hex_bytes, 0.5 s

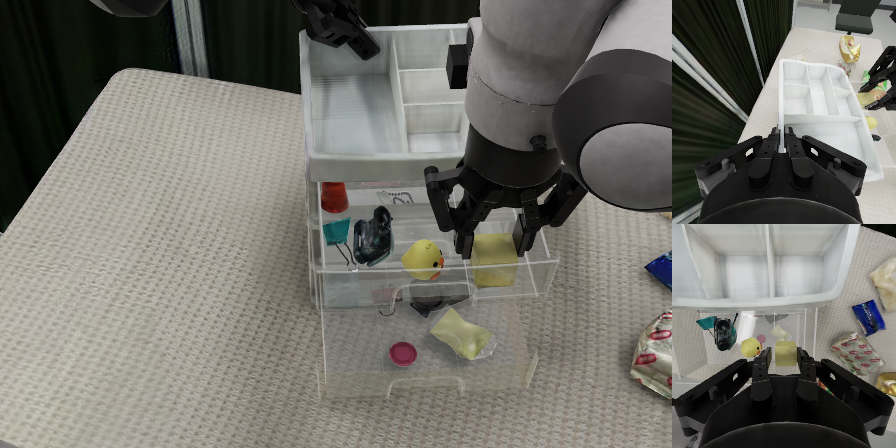R 141 594 523, 0 100 6, 100 0 6, 39. L 27 537 736, 61 79 3, 5 0 -100, 5. Camera 769, 0 74 67, 100 0 0

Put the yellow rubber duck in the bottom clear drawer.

8516CF6228087CA569748800800800800800800FF6
